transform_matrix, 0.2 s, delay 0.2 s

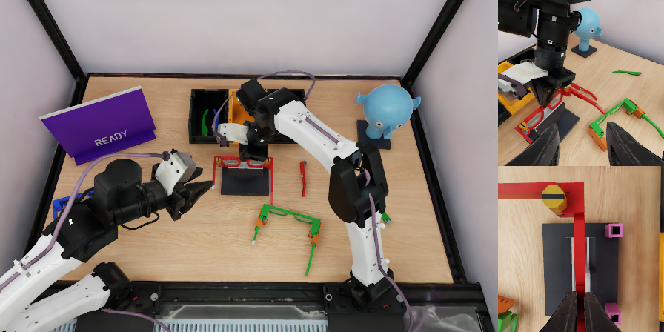R 345 -2 133, 1 34 -94, 100 -1 1, 6. L 183 81 307, 53 -78 -34, -82 -58 4, 33. Camera -164 -6 964, 50 -1 -87, 0 -100 1
right matrix: 0.007 1.000 0.014 0.345 0.939 -0.012 0.343 -0.002 0.343 0.010 -0.939 0.133; gripper: 0.006
left matrix: 0.230 -0.817 0.529 0.183 -0.257 -0.575 -0.777 0.081 0.939 0.042 -0.343 0.307; gripper: 0.033

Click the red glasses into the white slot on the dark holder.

right matrix: 0.006 1.000 0.001 0.345 0.945 -0.006 0.327 -0.005 0.327 -0.001 -0.945 0.114; gripper: 0.000
left matrix: 0.231 -0.817 0.529 0.183 -0.258 -0.575 -0.776 0.081 0.938 0.043 -0.343 0.307; gripper: 0.034
